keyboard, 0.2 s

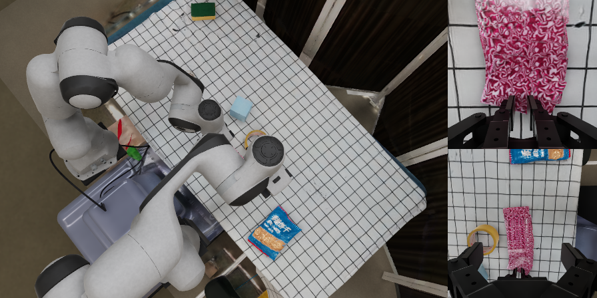R 96 1028 175, 0 100 3, -77 2 -64, 85. L -40 1321 364, 0 100 1, -79 1 -62, 15. Camera 1345, 0 97 23, 100 0 0

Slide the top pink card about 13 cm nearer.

L> a13 s8 x1
